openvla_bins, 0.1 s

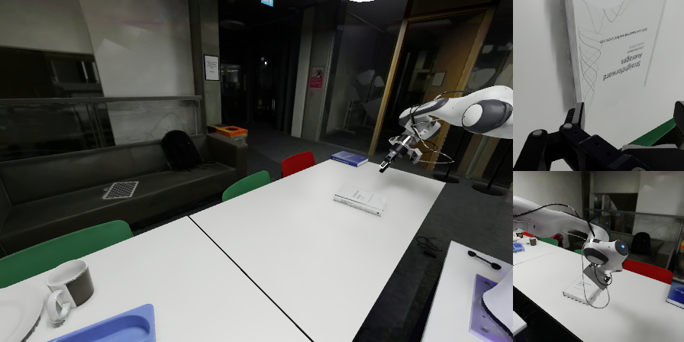R 679 -5 1138, -63 77 12, -48 -26 -84, 84. Camera 589, 4 -92 -39

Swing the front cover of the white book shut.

128 128 128 128 128 128 255
